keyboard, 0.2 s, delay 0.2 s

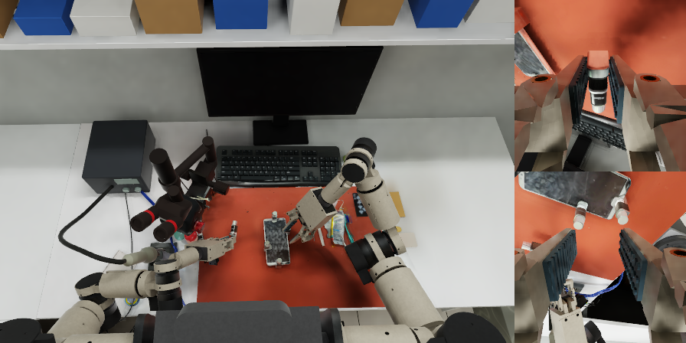R 108 1021 321, -39 90 -20, 44 0 -90, 32. L -75 1136 336, 43 79 44, -90 40 17, 16. Camera 1190, 1 89 46, 100 -1 0

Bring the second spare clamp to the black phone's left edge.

L> d4 w3 i4 e6 j3 x16
